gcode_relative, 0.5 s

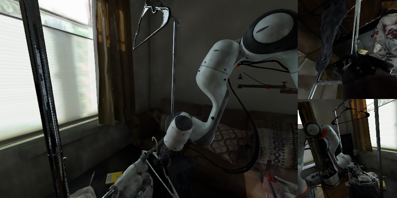R 530 46 332, 39 -20 -90, 45 90 -1, 7. Camera 260 510 802, 60 -78 -18, -80 -60 -1

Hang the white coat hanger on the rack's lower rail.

G91 G1 X-1.4 Y0.3 Z-25.1 A-0.5 B-2.0 C0.2 S0.1
